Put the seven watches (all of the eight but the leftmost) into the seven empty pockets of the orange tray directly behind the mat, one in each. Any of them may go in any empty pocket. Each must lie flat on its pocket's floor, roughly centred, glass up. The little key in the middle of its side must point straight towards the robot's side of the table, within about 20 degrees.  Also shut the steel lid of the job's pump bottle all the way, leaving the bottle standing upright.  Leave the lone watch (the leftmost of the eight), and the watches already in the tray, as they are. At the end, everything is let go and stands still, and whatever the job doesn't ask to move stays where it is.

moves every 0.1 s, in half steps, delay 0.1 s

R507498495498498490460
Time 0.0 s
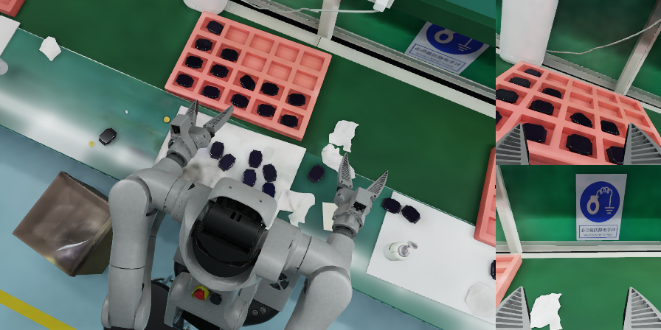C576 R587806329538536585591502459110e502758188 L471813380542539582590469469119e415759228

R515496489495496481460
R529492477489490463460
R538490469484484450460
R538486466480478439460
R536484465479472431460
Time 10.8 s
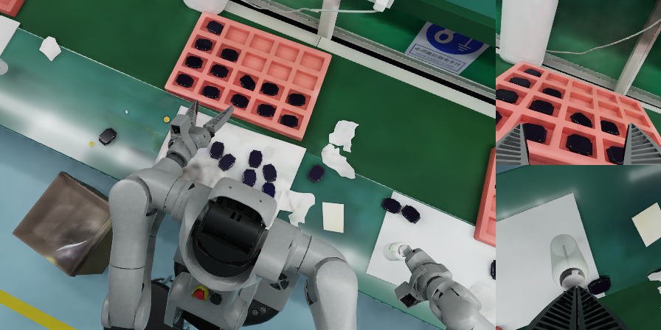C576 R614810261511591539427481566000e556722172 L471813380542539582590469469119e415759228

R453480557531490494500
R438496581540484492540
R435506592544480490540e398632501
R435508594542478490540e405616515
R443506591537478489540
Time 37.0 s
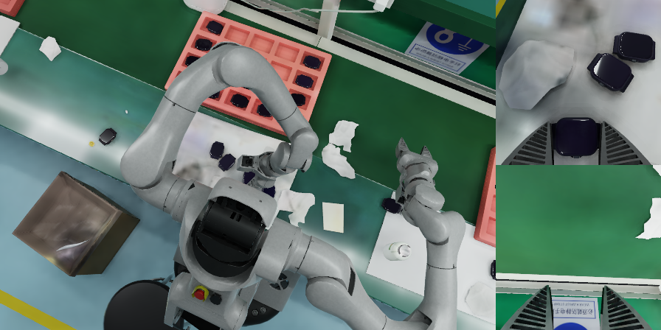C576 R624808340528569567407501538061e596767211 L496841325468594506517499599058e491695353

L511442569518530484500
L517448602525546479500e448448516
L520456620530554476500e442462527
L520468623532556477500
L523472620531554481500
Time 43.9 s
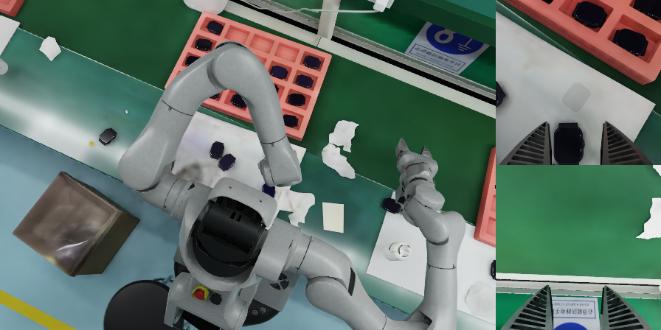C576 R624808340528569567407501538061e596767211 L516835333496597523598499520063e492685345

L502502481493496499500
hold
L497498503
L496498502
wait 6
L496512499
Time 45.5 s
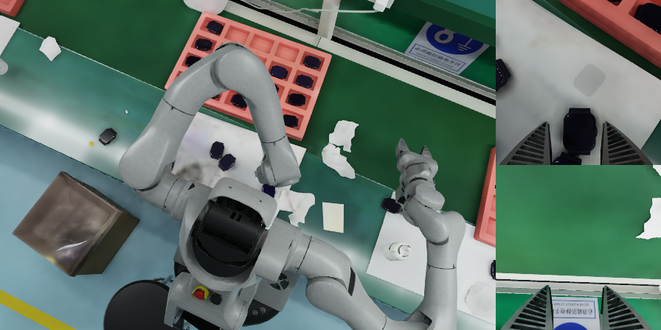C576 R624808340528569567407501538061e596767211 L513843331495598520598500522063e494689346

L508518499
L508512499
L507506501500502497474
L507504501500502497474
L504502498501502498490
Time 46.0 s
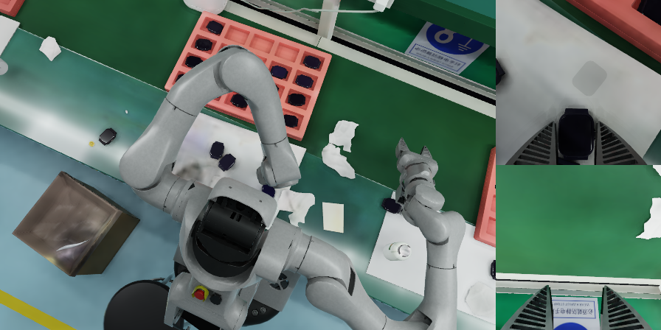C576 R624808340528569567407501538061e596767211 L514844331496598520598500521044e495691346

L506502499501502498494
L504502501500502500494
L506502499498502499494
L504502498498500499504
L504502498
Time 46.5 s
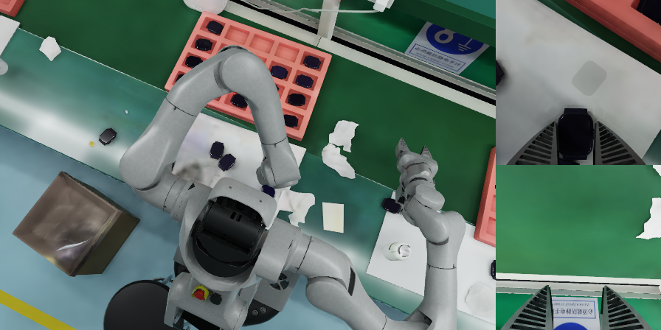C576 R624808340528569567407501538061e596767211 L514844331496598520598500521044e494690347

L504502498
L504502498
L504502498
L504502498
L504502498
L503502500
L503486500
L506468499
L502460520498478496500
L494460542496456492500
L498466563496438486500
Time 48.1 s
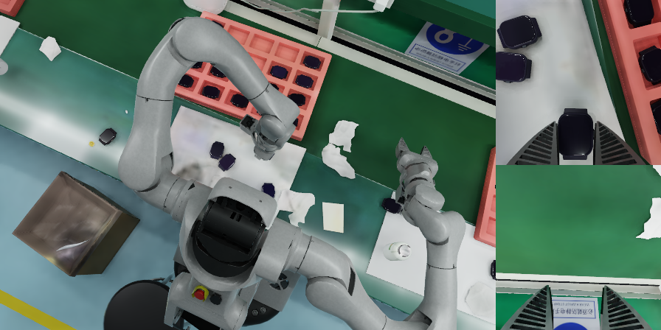C576 R624808340528569567407501538061e596767211 L509833351499599511545491589044e468684362

L506486580502424481500
L507486583502424481500e431504524
L505488585503424484500
L501490584503424484500
L503490585504424485500
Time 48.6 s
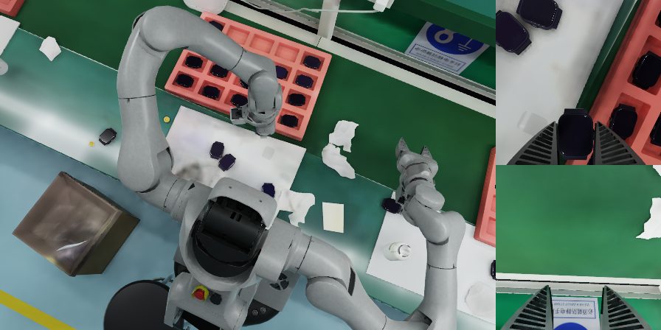C576 R624808340528569567407501538061e596767211 L508831366504599512484489598044e454684366

L501492587504422485500
L500494588503422487500e446524518
L497494586501422486500e446528518
L494500580499422486500
L492500582497422487500
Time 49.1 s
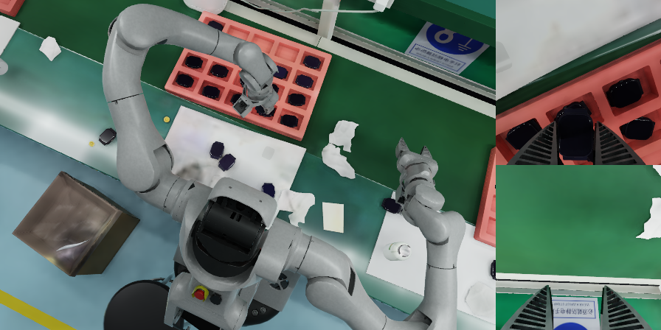C576 R624808340528569567407501538061e596767211 L509829387506599515419496558044e442688370

L491500580496422489500
L486502579495422491500
L486504577495424491500e470538514
L487504575493424489500e473540514
L480512569488422490500
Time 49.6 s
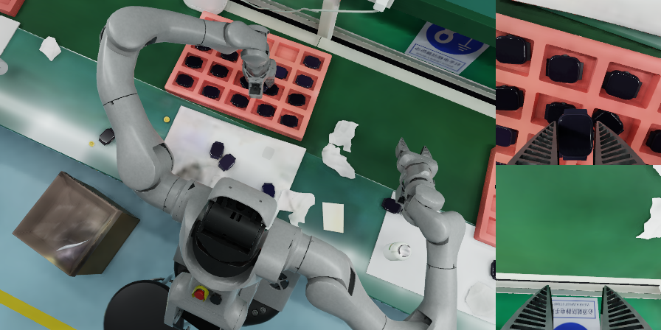C576 R624808340528569567407501538061e596767211 L509829404506599514400506500044e436694372

L481510570486422491500
L483510568484424492500
L482510566482424490500
L480512562479426491500
L480514559475426492500
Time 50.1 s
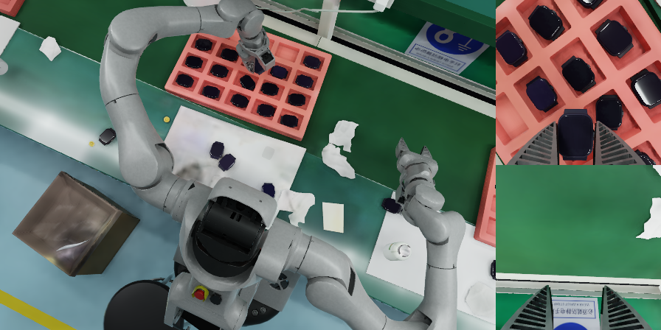C576 R624808340528569567407501538061e596767211 L507829423512599501429509430044e436702375

L482516550475434492500
L486516543477442494500e518542512
L488514527483460496500
L488516511487476497500
L493508502493488499500
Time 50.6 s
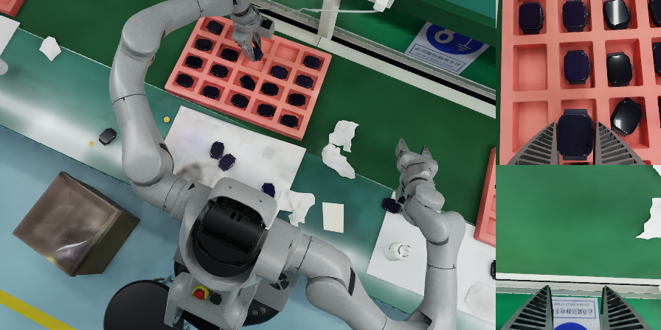C576 R624808340528569567407501538061e596767211 L506830431518598492459500409044e439709377

L496504499
L500504497
L500502497
L499502494
L499502494
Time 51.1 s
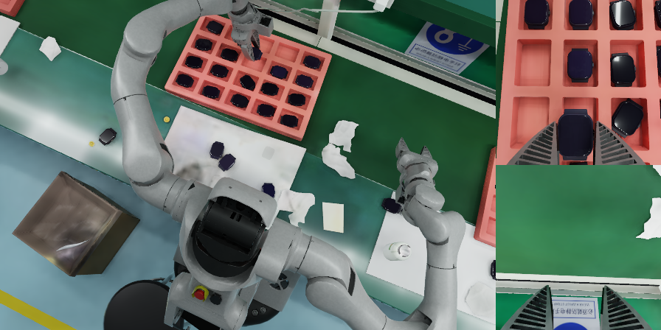C576 R624808340528569567407501538061e596767211 L505831432518598492461499408044e440710377

hold
hold
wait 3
L503512497
L504524495
L505534497
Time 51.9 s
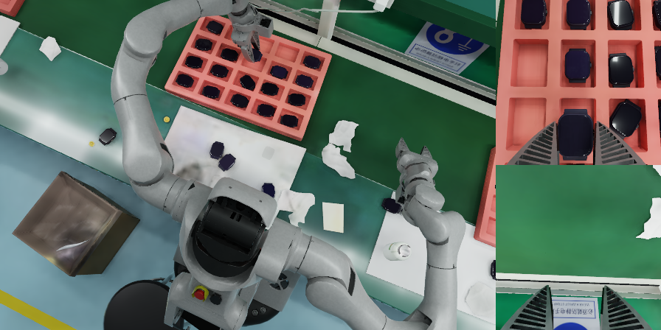C576 R624808340528569567407501538061e596767211 L505833431518598491461499408044e440711377

L507538498
L504532501
L503526500
L503518503
L503512503
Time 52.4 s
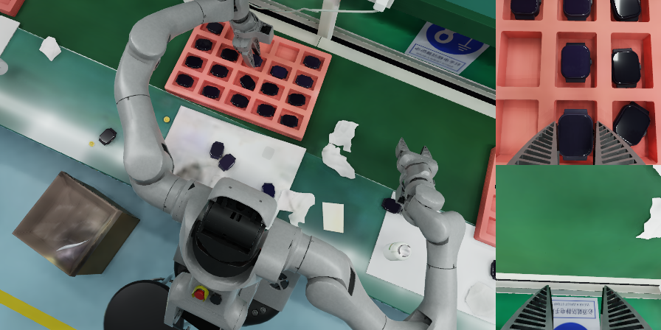C576 R624808340528569567407501538061e596767211 L505841430518598491462498408044e442715378

L503504503501500498514
L505500504501500498511
L503500503500500500506
L502500504
hold
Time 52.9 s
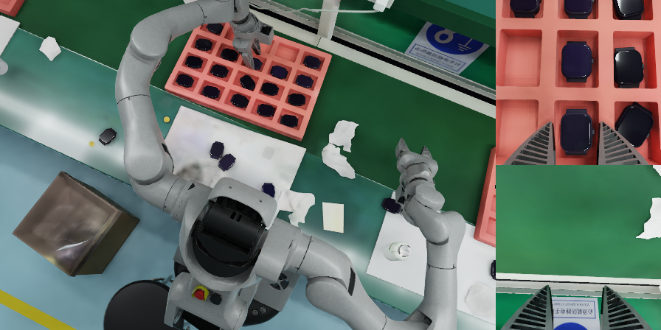C576 R624808340528569567407501538061e596767211 L506841431518598491462498408053e442715378

hold
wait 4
L500486497
L499470494
L497464472503496503500
L494464451505492504500
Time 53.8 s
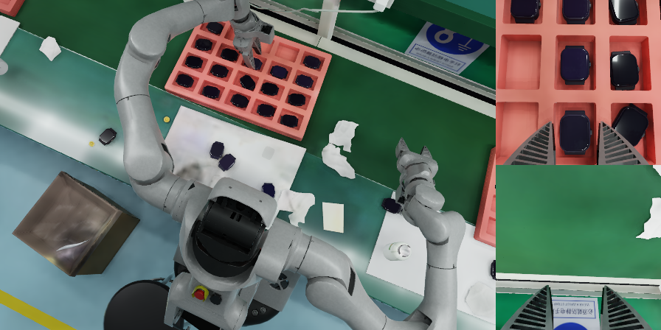C576 R624808340528569567407501538061e596767211 L506837427517598491462498407053e440712377

L484470422508490509525
L477476406507490514525
L471482391507494516514
L468488391509496520500
L468492385511502522500
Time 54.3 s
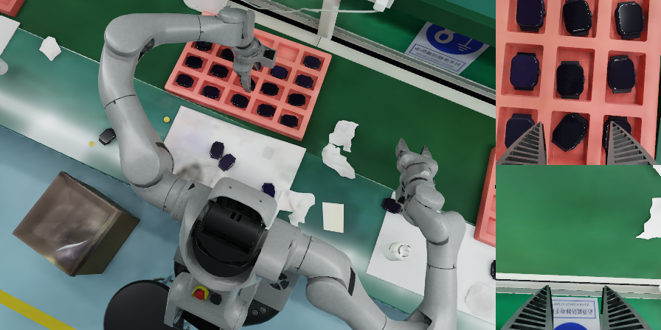C576 R624808340528569567407501538061e596767211 L501833402506600497469499405077e432704375

L466498384509506523500e512508505
L466502387508512522500e521520509
L463512387506516521500
L471510403506516515500
L482500431510518513500
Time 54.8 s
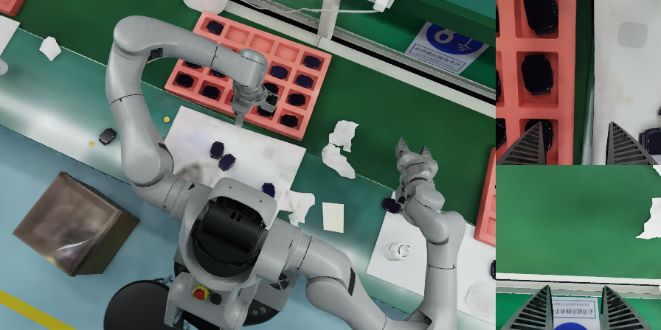C576 R624808340528569567407501538061e596767211 L493834370488599503460498409077e442702375

L484498435511520512500e575460487
L482500431511524512500
L478500423510528513500
L469504412511532515500
L467506421511534515500e634444432
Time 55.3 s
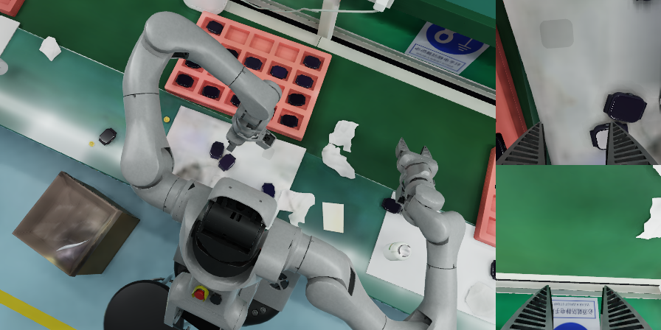C576 R624808340528569567407501538061e596767211 L486835350478597512444497417077e460695370

L466504431513534513500e635446414
L476500457511526509500
L481500476508518506500
L489500491505508504500e534488468
Le517490480
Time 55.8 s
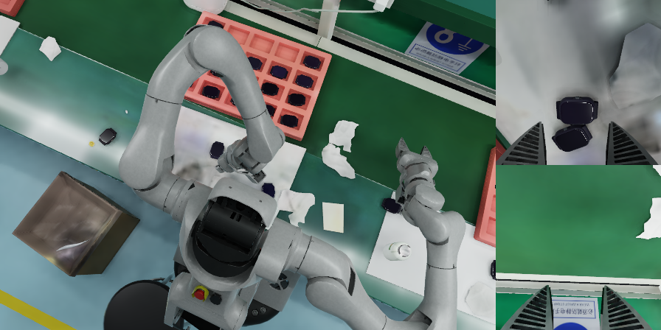C576 R624808340528569567407501538061e596767211 L480836337474594522430497428077e481688357

L499498507
L499500507
L501500506
L501500506
hold
hold
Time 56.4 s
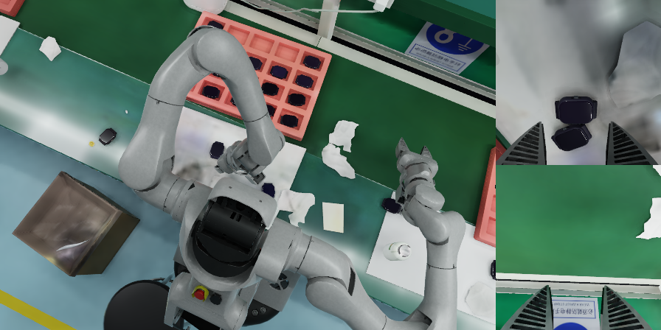C576 R624808340528569567407501538061e596767211 L480836338474594522430497429077e483688356

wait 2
L497510500
L497522500
L501532496
L504538495e525524495
L504534495e522520492
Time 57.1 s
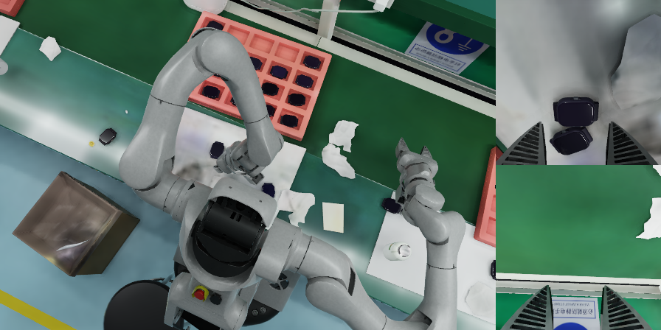C576 R624808340528569567407501538061e596767211 L479841339474594523430498429077e485690356

L505526494
L502518494
L502514494
L505508497500498500475
L507504498500498500475
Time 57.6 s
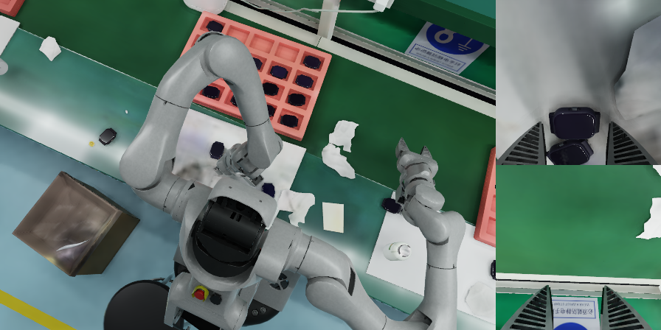C576 R624808340528569567407501538061e596767211 L479845339473594523430497429063e488693355

L503502497498498499489
L498502496498498499494
L499502494500500500494
L501502496500500500494
L501500496500498500504
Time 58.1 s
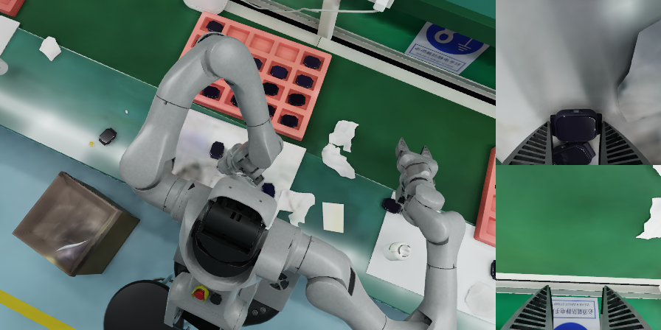C576 R624808340528569567407501538061e596767211 L480845339473594523430498429058e488694355

hold
hold
hold
hold
L502484501
L500466500
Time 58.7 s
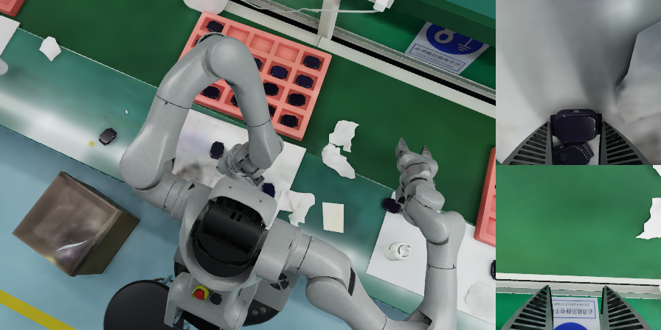C576 R624808340528569567407501538061e596767211 L480844338474594522431498428058e484691357

L520454527496498492500
L545450552496498483500
L563454581498496477500e390454539
L570462591498498475500e387466534
L566468593499500476500
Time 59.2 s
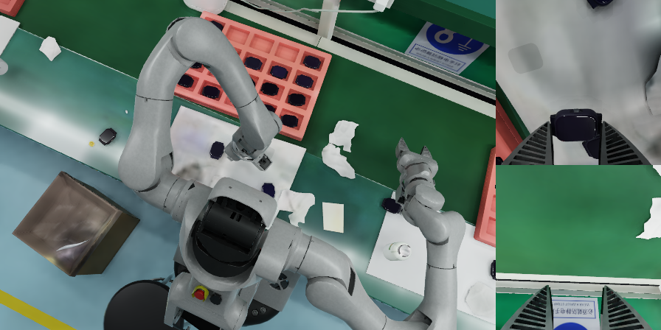C576 R624808340528569567407501538061e596767211 L496834354491598519431508428058e466684362

L554472589501502480500
L548478589504508483500
L548480589504514483500
L549482595507520485500
L552480600509526486500
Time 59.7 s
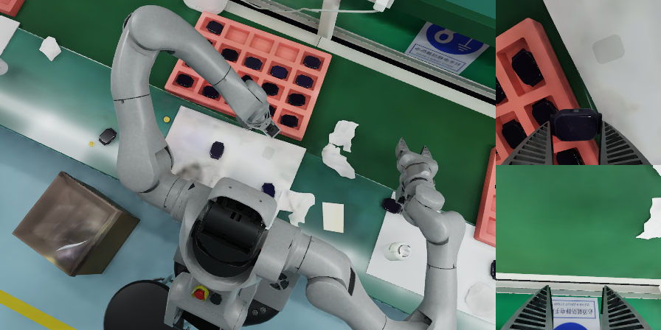C576 R624808340528569567407501538061e596767211 L508830375507597523425520437058e451681365

L556482608512534492500
L557484614514540496500
L554492617516546503500e514504501
L551496617518550507500e525516508
L542508612519554515500
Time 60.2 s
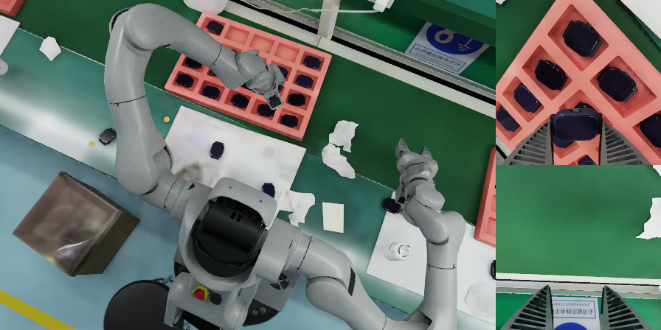C576 R624808340528569567407501538061e596767211 L523827404520593530408528473058e453681365

L540514608518556520500
L538518609518556525500
L532522609520554529500
L526524597518548528500e565560509
L523524586515542526500e556562507
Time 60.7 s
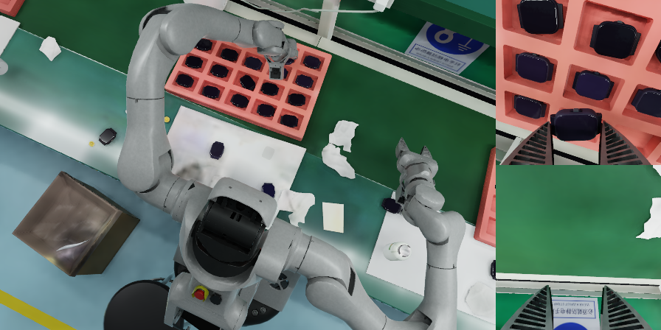C576 R624808340528569567407501538061e596767211 L532831435516591538404506527058e468690366

L513520560510528519500
L510514535508518512500
L503508515505508507500
L499504504
L497500503
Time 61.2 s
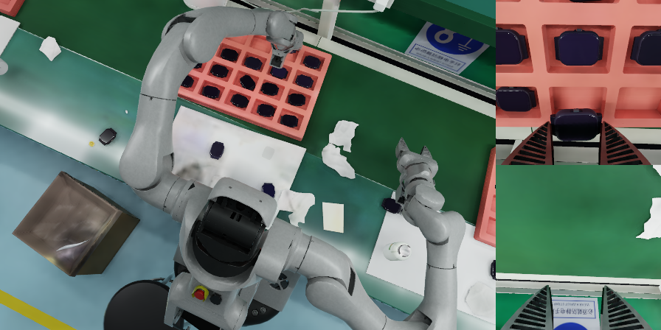C576 R624808340528569567407501538061e596767211 L534833441514591540408498538058e475697366

L496500505
L496500505
L496500502
hold
hold
hold
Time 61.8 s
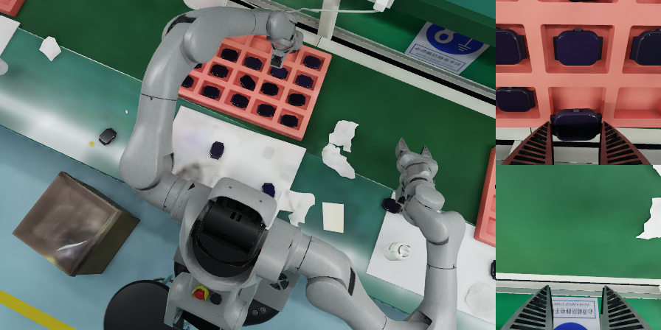C576 R624808340528569567407501538061e596767211 L534833441514591540408497538058e475698366

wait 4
L502510501
L502522501498502499500
L500534500
L500538497498504499500
L501534496
L503528497
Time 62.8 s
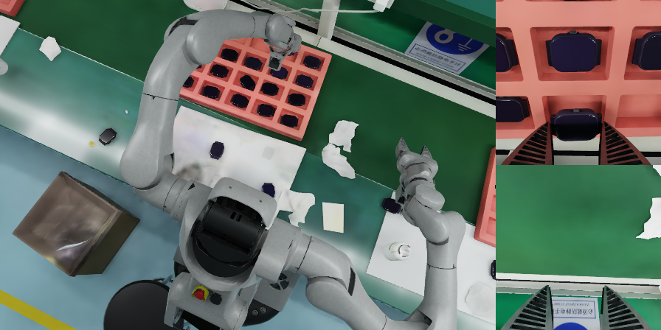C576 R624808340528569567407501538061e596767211 L533840441514591540408497540058e476702367

L504520498
L504514498
L503506500500500500514
L503504500500500500505
hold
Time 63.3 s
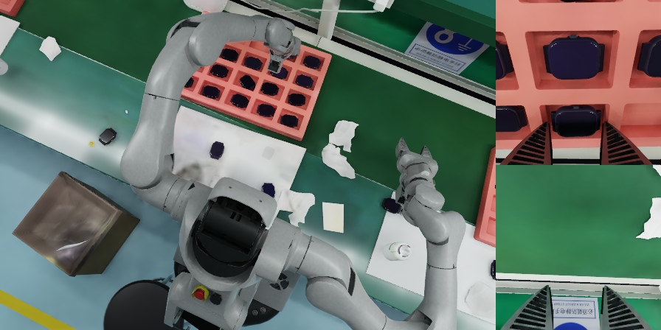C576 R624808340528569567407501538061e596767211 L534843441515591540408497540065e477704368

hold
hold
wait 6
L503482500
L501464498
L495452462499502507500
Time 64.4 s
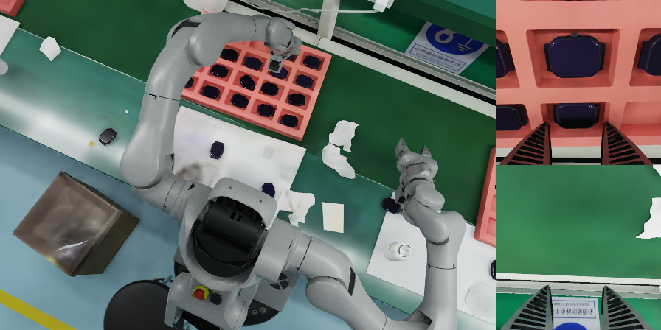C576 R624808340528569567407501538061e596767211 L534840441514591540408497540063e477701366

L493450427500504516500
L494448394502506523515
L492450377502508525515
L490456367503510528509e516446459
L487460368501510530500e520458460
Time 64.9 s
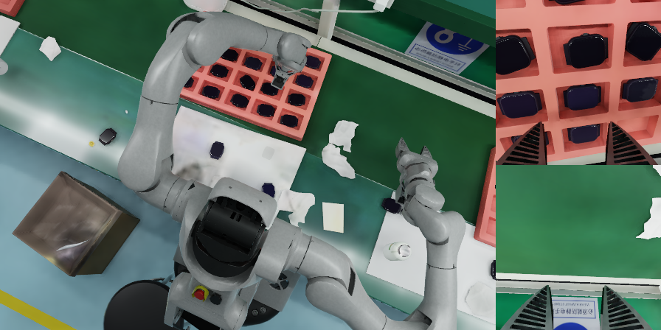C576 R624808340528569567407501538061e596767211 L530829414498592540413478544076e480688358

L481470365499510530500
L483474367497512529500
L481482365494516529500
L480486364490520531500
L477494362483524530500
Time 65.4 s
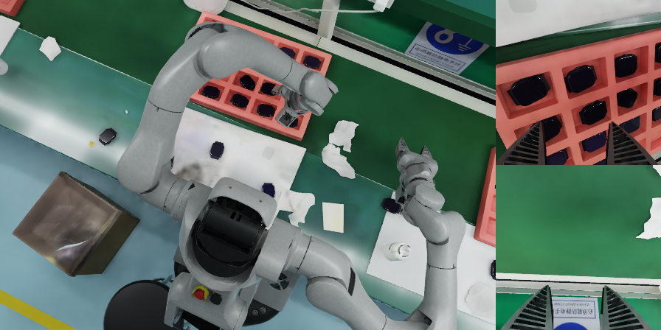C576 R624808340528569567407501538061e596767211 L525823376477590536429459557076e488683347

L477502362479526529500
L476510366474532528500
L477516364468536526500
L474524365463542524500
L473528369459546521500
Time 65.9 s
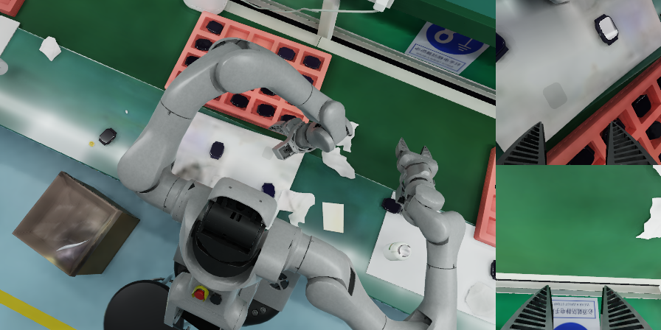C576 R624808340528569567407501538061e596767211 L520826345466591523456463582076e495687342

L474532375458554517500
L475536376457558511500e524550502
L475534389461554507500e516548508
L476530403466550503500
L479524431476538501500
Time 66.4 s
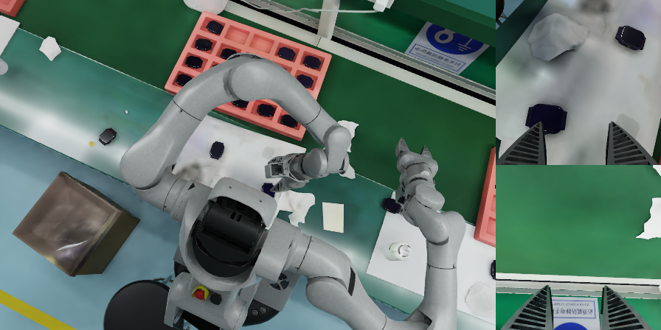C576 R624808340528569567407501538061e596767211 L514834317466594508506494600076e500698344

L483516452484524500500
L491506477492512501500
L495500491
hold
hold
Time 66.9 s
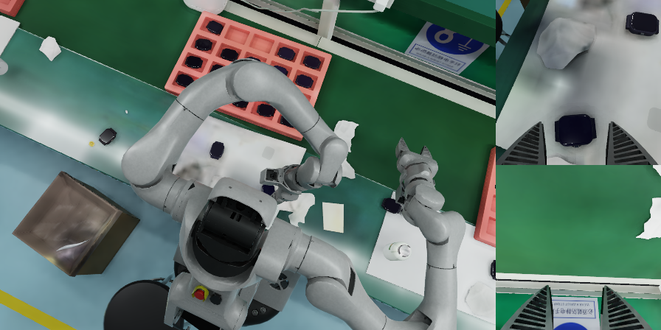C576 R624808340528569567407501538061e596767211 L512835312466594506514499599076e501703346

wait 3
L498512499500494500500
L496522499500488500500
L494532501500488500500
L496534499500490500500
L497530497500494500500
